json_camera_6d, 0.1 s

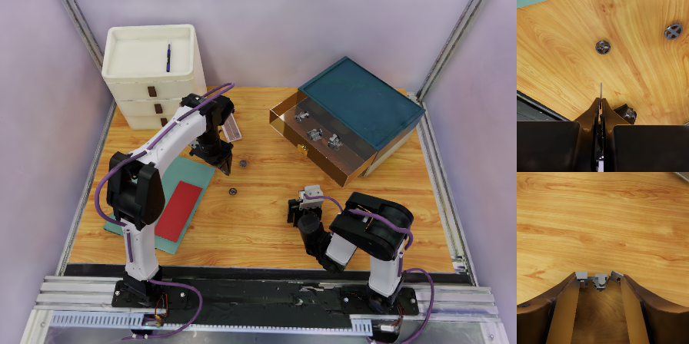R 125 91 1030, -15 -70 69, 99 -13 8, 46. L -96 -4 968, 1 50 87, 53 -74 42, 1. Camera 957, -1 -51 -86
{"right": {"position": [0.125, 0.091, 1.030], "rotation": [-0.040, -0.698, -0.715, 0.988, -0.134, 0.076], "gripper": 0.046}, "left": {"position": [-0.096, -0.004, 0.968], "rotation": [-0.848, -0.454, 0.274, 0.530, -0.737, 0.419], "gripper": 0.001}}

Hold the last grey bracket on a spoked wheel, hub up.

{"right": {"position": [0.125, 0.091, 1.030], "rotation": [-0.040, -0.698, -0.715, 0.988, -0.134, 0.076], "gripper": 0.040}, "left": {"position": [-0.096, -0.004, 0.968], "rotation": [-0.848, -0.453, 0.274, 0.529, -0.738, 0.418], "gripper": 0.000}}
